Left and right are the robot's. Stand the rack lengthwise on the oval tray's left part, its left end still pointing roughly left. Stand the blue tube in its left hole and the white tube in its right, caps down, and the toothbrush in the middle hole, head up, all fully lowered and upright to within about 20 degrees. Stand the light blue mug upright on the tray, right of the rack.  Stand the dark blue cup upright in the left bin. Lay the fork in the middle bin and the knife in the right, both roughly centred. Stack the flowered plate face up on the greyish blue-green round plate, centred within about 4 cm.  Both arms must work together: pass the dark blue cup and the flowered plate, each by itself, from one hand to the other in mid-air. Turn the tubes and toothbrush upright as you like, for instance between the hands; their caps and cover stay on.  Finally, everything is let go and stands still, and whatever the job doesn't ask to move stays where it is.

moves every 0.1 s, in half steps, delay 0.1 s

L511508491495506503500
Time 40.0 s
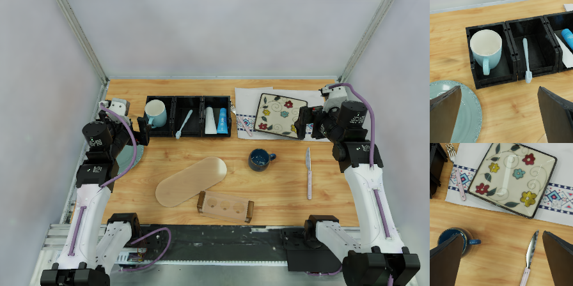C560 R573675369483544588598501518085 L435677369516525596599502483084

L520518481490512505500
L537526467484522510500
L553528458481530513500
L563524450483536514500
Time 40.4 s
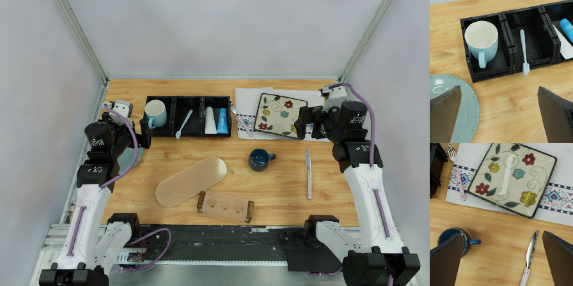C560 R573675369483544588598501518085 L437680367519531593598503479084

L564518448485538514500
L563508450489538515500
L563504452491538514500
L563502452493540515500
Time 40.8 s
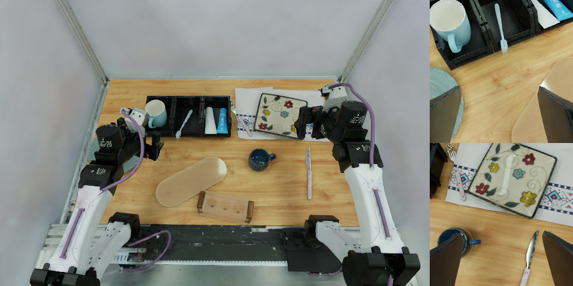C560 R573675369483544588598501518085 L446686360532542585592506462084

L560504454493540515500
L558504453493540515500
L560504456496540513500
L562506456495540515500
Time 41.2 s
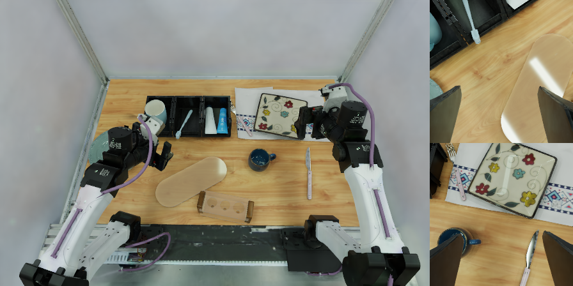C560 R573675369483544588598501518085 L456690352545550574582510443084

L562508456495540515500
L561508458495540515500
L557508463495538517500
L555508463497538518500
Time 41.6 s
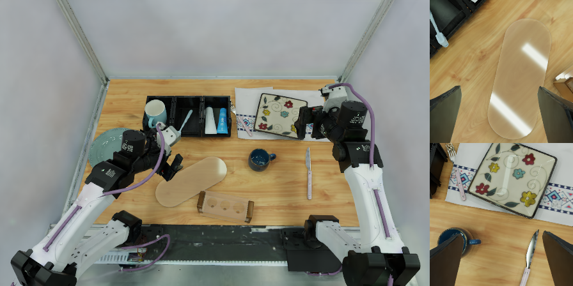C560 R573675369483544588598501518085 L466694344556557560567512426084

L557506463497538518500
L557506463499538518500
L555504463499538518500
L557502463500538521500
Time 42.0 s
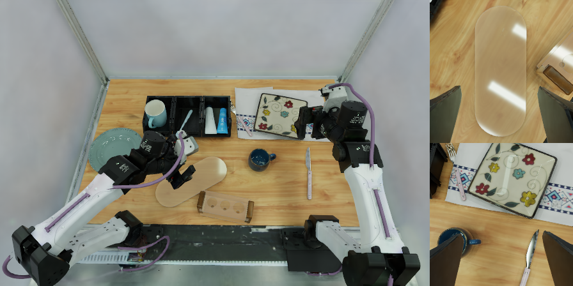C560 R573675369483544588598501518085 L475698338560566544549513414084

L557504463500538521500
L557506463499536523500
L555508463499536525500
L555508463499536525500
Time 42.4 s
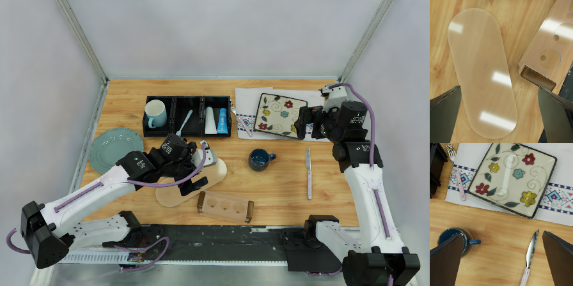C560 R573675369483544588598501518085 L484702331559575530529515405084

L555508463499536525500
L553510462501534525500
L552512461501534523500
L547512464502530521500
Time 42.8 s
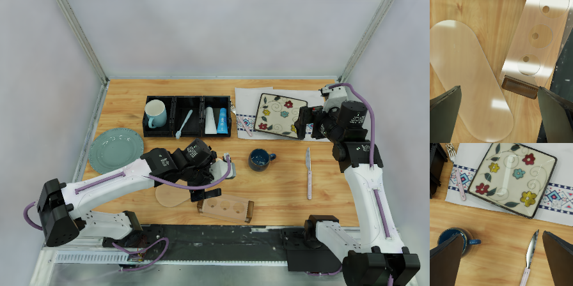C560 R573675369483544588598501518085 L493705325553583518509515402084

L541512469500526519500
L535510475502522515500
L532508478502520513500
L527506481501518511500
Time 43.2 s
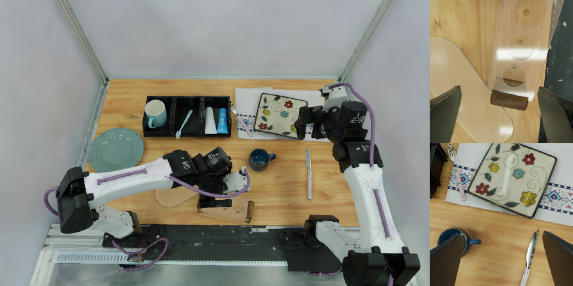C560 R573675369483544588598501518085 L499709321547588511496515401084

L526502483501516509500
L524500484502514507500
L519500485503512505500
L517498486503512505500
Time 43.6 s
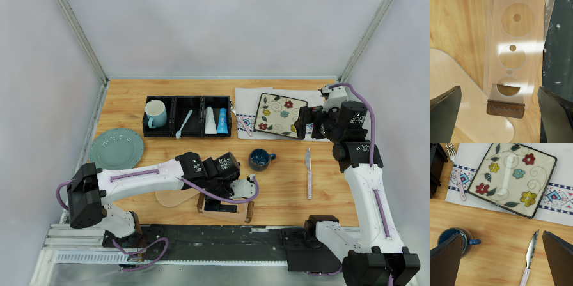C560 R573675369483544588598501518085 L502711318544589508489514402084

L516498488501510504500
L517496491501510504500
L517498491501508504500
L516498490501510504500
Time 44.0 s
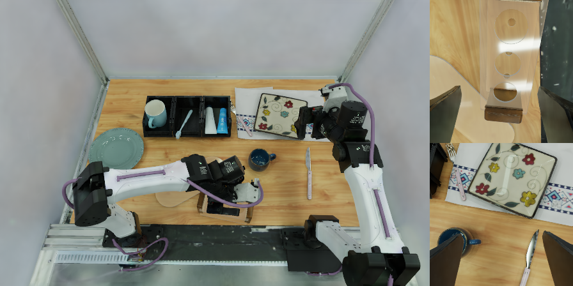C560 R573675369483544588598501518085 L504712317542590507486514402084

L514498490501510504500
L511494493501508502500
L508492494501506502500
L506490495
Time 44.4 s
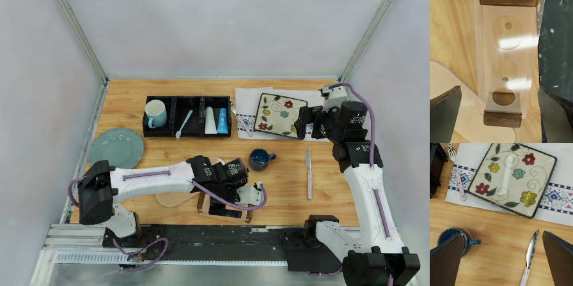C560 R573675369483544588598501518085 L505713316541591506484514402084

L505488497
L505490497
L505490497
L505492497
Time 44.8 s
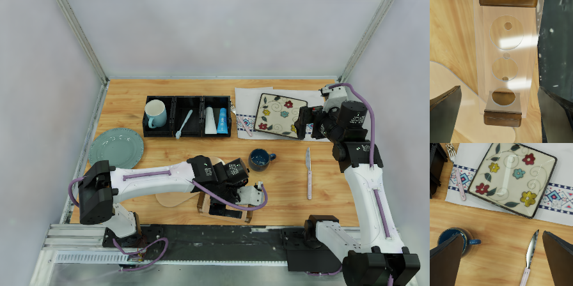C560 R573675369483544588598501518085 L505712316541591506483514402084

L501496496
hold
hold
hold
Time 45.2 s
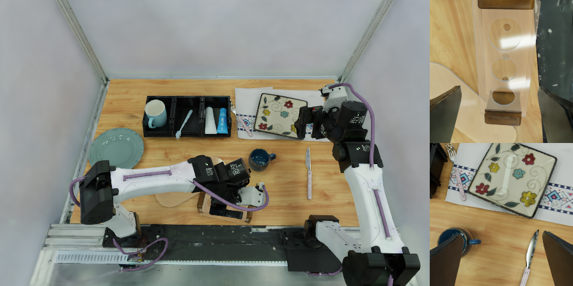C560 R573675369483544588598501518085 L505712316540591506482514403084

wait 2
L502512501499500502500
L502524501498500508500
L502538499496500511500
L502544499496500513500
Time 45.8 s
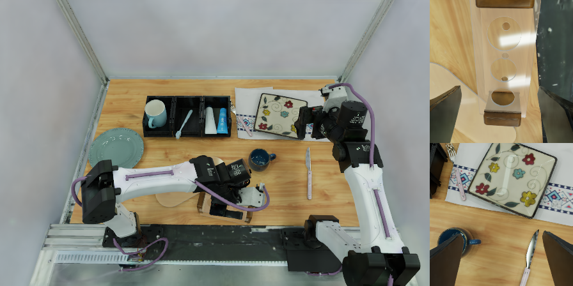C560 R573675369483544588598501518085 L505714316538592505481513403084

L502542499496500513500
L504536499496500511500
L504528499498500508500
L504524499498500506500
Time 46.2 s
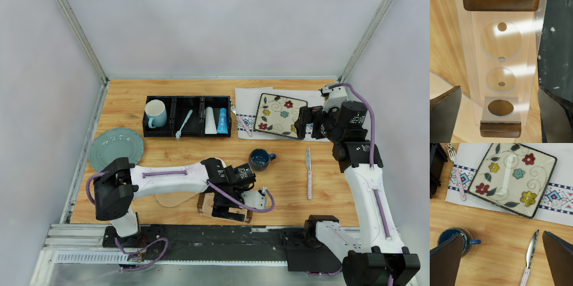C560 R573675369483544588598501518085 L505721316529596502480508402084

L502520501498500506500
L504520501
L504518501499500504500
L504516501499500504500
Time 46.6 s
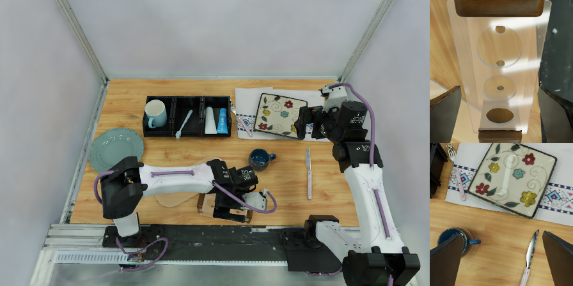C560 R573675369483544588598501518085 L505724315526597501480507402084

L504514501
L504514501499500504500
L502514501
L504516501499500504500
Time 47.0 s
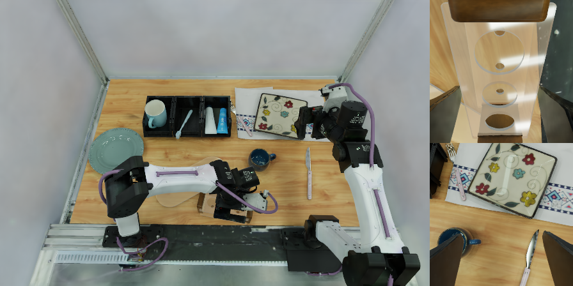C560 R573675369483544588598501518085 L505726315524597501479506402084

L502512501
L502508501
L502502501500500500460
L502500501501500498460
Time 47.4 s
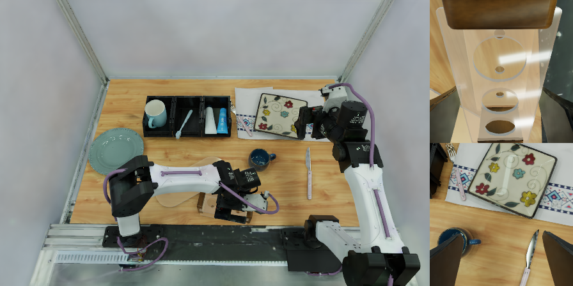C560 R573675369483544588598501518085 L505728315522598500479505402074

L502500501501500498460
L502500501501500498460
L502500501501500498460
hold
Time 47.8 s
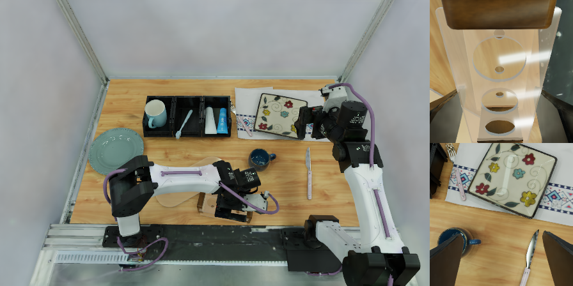C560 R573675369483544588598501518085 L505728315522598500479505402075

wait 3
L498480499502500492490
L494462498504500487490
L484444499505498485490
L475428501505496483490
L454428515504486489490
L430442529501476496490
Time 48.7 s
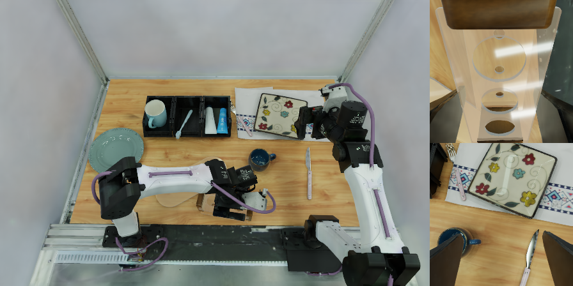C560 R573675369483544588598501518085 L505722316530595503480509402075

L409456539498468501490
L403470544496462505490
L407476538496460505490
L415482532497460503490
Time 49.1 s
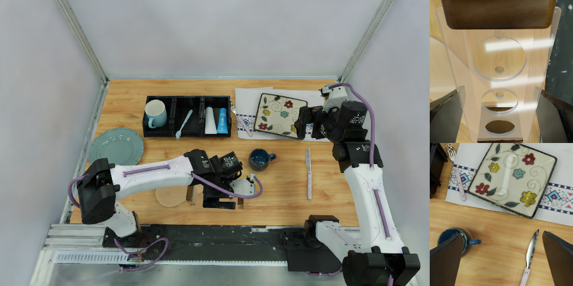C560 R573675369483544588598501518085 L494714323532594509495511401075

L417486533498460501490
L416492535498458501490
L418494536498456499490
L421500532498456499490
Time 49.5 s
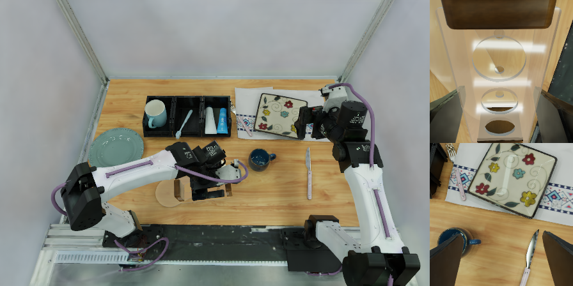C560 R573675369483544588598501518085 L484713329530594515513511402075

L424506531498458499490
L433508528498462499490
L442508526498466499490
L456508522499470498490
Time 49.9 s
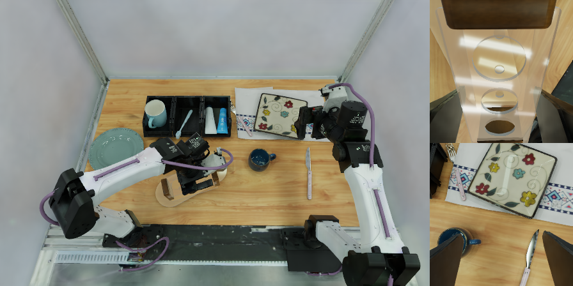C560 R573675369483544588598501518085 L475714333527594519529511405075

L463508520499474496490
L468508515501476496490
L471506514501480496490
L478504512501482496490
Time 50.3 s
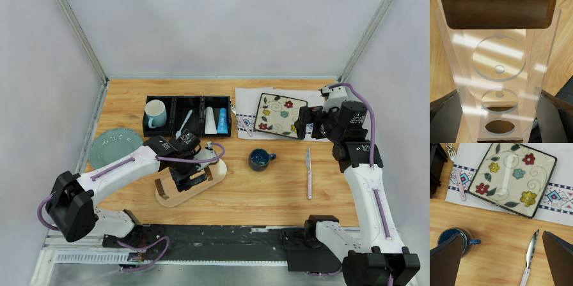C560 R573675369483544588598501518085 L469716336524595522540511409075

L479504513501484496490
L481504509501484496490
L483504507501486496490
L483506507501486496490
